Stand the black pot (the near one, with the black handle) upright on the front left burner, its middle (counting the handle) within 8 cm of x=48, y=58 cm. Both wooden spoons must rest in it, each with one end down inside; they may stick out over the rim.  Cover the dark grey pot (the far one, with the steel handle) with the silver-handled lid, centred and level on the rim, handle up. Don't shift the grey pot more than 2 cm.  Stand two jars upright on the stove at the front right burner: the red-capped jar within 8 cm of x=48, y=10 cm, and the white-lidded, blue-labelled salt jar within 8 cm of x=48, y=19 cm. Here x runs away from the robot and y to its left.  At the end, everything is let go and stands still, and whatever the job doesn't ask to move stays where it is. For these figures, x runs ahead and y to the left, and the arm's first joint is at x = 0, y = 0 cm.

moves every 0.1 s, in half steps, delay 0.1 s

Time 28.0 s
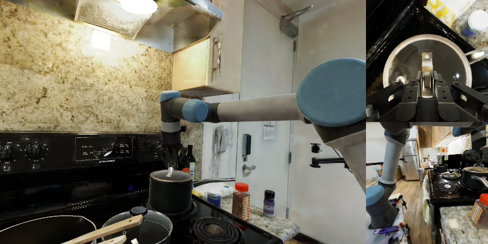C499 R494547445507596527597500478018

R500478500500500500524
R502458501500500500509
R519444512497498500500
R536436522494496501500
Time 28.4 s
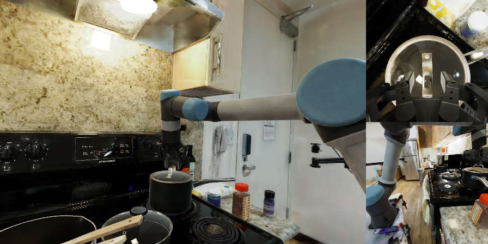C499 R494545445507596527597500478044

R574454545489492502540
R605472563483490502540
R641496585478486503540
R666512602474484505540
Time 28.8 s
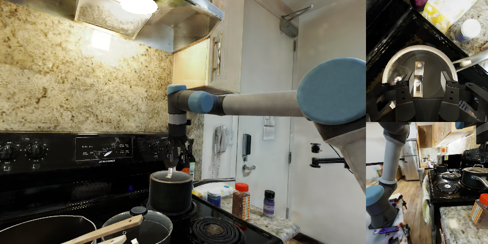C499 R503539451505597522598499481055

R684524612471482506530
R694530617469480504514
R686540611469482504500
R675550603472482504500
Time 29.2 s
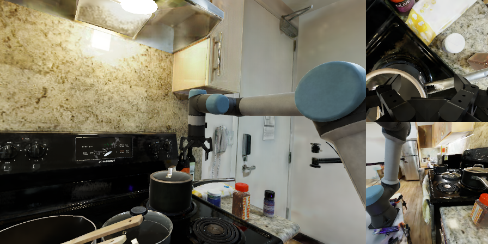C499 R522542463502599512599499488085

R641580582478486503500
R609608564483490502500
R572628541489494502500
R545638523492496501500
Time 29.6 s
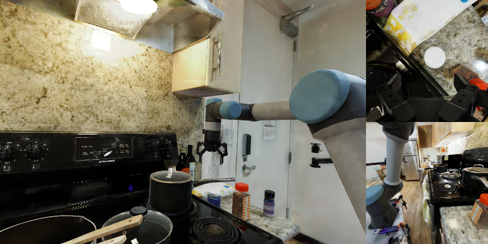C499 R540550474500600503600500494085

R524620511
R514602505
R507570500
R504546501
